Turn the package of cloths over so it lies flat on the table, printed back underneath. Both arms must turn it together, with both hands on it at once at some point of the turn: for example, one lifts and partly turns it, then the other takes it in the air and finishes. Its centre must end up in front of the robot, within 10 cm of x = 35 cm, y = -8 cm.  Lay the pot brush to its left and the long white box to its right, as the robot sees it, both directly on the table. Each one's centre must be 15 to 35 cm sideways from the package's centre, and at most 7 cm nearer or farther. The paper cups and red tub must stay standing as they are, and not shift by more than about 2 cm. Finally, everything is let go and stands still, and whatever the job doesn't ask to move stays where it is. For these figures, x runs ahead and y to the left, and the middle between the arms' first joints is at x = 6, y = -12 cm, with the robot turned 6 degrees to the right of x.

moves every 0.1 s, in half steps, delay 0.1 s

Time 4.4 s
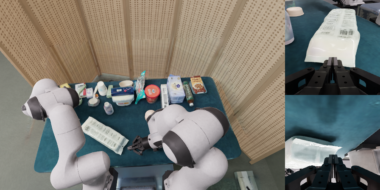C557 R478767320416552488514500401001e540621294 L384770371586538466464498407001e398663346

R496516508 L499508506502498493499
R498512507 L499504506502498493499
R498512507 L499502506502498493499
R498512507 L499504506502498493499
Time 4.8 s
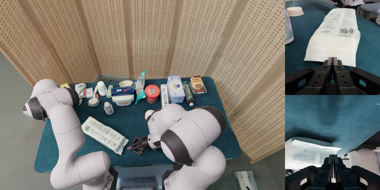C557 R477767321415552488514500401001e539622296 L384771371586537466464498407001e397664346

R498512504 L499506506
R500510503 L500506503
R498506501 L500504500
hold
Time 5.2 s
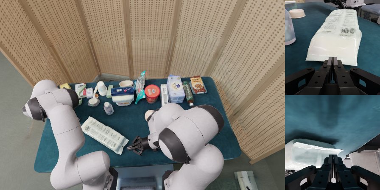C557 R477769321415552489513500401001e538622297 L384771372587535467465500406001e396666347

hold
R499496498 L501496502
R500496497 L501496502
R500496497
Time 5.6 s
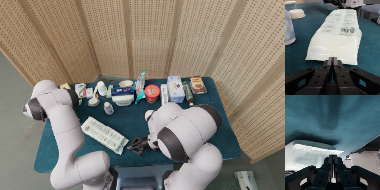C557 R477769321415552489513500401001e537623298 L384772372588535467465500407001e396666347

R502496499
R502496499
R502496499
R502496499
R502496499
R492510503499502506499 L512506496498500497499
R482526509498502514499 L521514492496500491499
R477540512498502517499 L529520488495500486499
R480554517498500514499 L529528485494500485499
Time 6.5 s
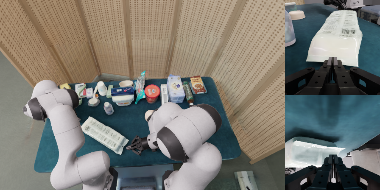C557 R475768321412547490512501401001e535624300 L386771372588533466464500407001e396667347

R486562521497500510499 L524530485495498486499
R490556520498500507499 L513526488496498491499
R487542520 L512518489498498494499
R486526518 L510510490
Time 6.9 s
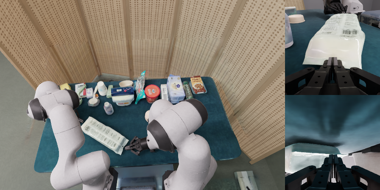C557 R473775323410543489512500401001e529630308 L389775370590527465464499407001e395670348

R483514518 L514506489
R479508516 L518504487
R478506514 L521504484
R479508508 L521504484
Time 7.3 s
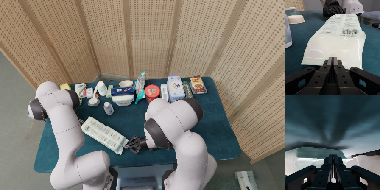C557 R471775325410542490512502401001e527631310 L391775369590526465464499407001e395670348

R484510505 L516502488
R488512501 L513502490
R493514500 L510500493
R494514499 L509500496
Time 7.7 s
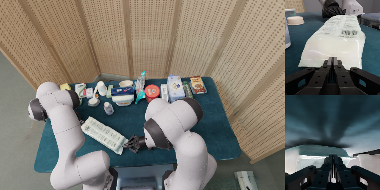C557 R470775326410542490512502401001e526632310 L392775368591525465464499407001e395670348

R494514499 L509500496
R498510501 L509500496
R501506504 L508502494
R504502505 L506502495
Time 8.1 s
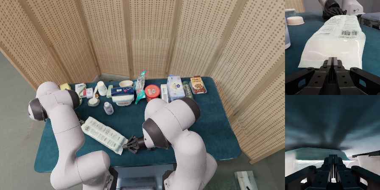C557 R469777325410542489513500401001e525633311 L392775368590525466464500407001e396670348

R504498505 L503500498
R503496500
R502496499
R500496497 L496502501
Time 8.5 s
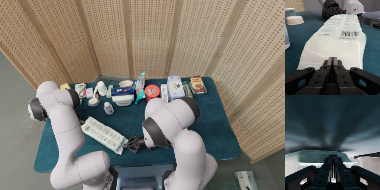C557 R469777326410542489512500401001e525633312 L393775368590526466465500406001e396668348

R500496497 L496502501
R500496497 L497502500
R500496497 L497502500
R500496497 L497502500
R500496497 L497502500
R500496497
R500496497
R500496497
R494496502 L505502496
R486496505 L512502493
R482496509 L517502490
R475496514 L525502486
R480496513 L522500489
R482494513 L517500490
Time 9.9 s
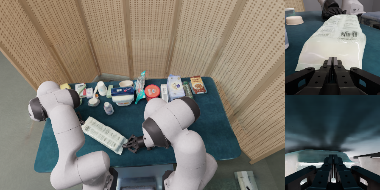C557 R468777327410543489513500401001e525633311 L394775367590526466465500406001e397668348

R484492512498502504499 L516498491
R485490514 L514496489499500498499
R488480517497502510499 L512488486498496497499
R491470522496502515499 L508480481497494492499
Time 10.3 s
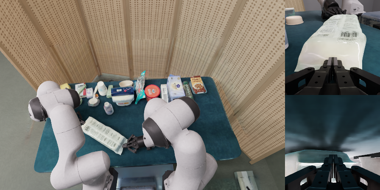C557 R468777327410543489513500401001e526633312 L394775367590526466465500406001e397667348

R495448534496502528499 L504460472495488486499
R501428544496502538499 L501440464494482479499
R505416554495502544499 L501422459494476475499
R506412558495502546499 L501414454493474470499
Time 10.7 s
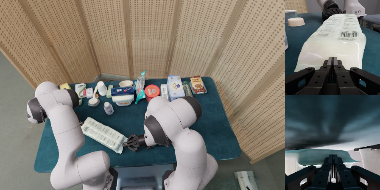C557 R468770329406531488513500401001e528633314 L392772363593522471470499404001e395666346

R503422553495502544499 L504418459494476472499
R501434547496500538499 L506424465495480474499
R495458534498498527499 L512440476497486480499
R494476522497496520499 L515454486498490484499
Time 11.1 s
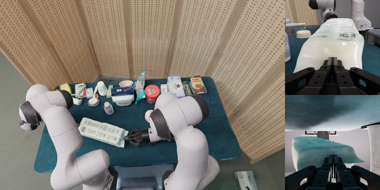C557 R470759335402514490510501401001e533633316 L390763358597512481481499402001e391663342

R492490513497496512499 L518466494499496488499
R492498509497496510499 L518472497500498490499
R490500507496496508499 L517474500500498490499
R490500507498496507499 L517476500498498491499
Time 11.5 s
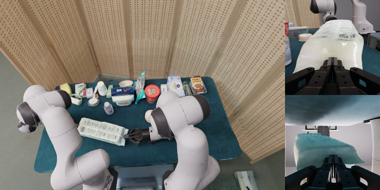C557 R470758336401512490510501401001e534633317 L390762357598511483483499402001e390662341

R490500507498496507499 L517476500498498491499
R490500507498496507499 L516478498498498491499
R490500507498496507499 L516478498498500491499
R490500507498496507499 L516480498498500491499
